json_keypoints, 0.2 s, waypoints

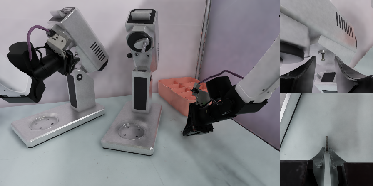R 362 -262 23, 72 25 -65, 3 -95 -32, 7. L 591 115 269, 69 -65 32, -46 -74 -50, 31. Camera -114 55 399, 89 -25 -38, -27 -96 2
{"right": {"points": [276.0, -291.6, 101.7, 361.4, -249.4, 27.6, 362.3, -274.6, 19.1]}, "left": {"points": [508.4, 193.1, 229.9, 579.3, 96.5, 256.2, 602.8, 134.2, 281.7]}}

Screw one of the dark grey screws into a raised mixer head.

{"right": {"points": [278.6, -294.6, 95.0, 366.7, -256.0, 22.4, 367.6, -275.0, 16.2]}, "left": {"points": [507.8, 196.1, 243.6, 581.6, 99.3, 259.6, 608.2, 137.4, 283.1]}}
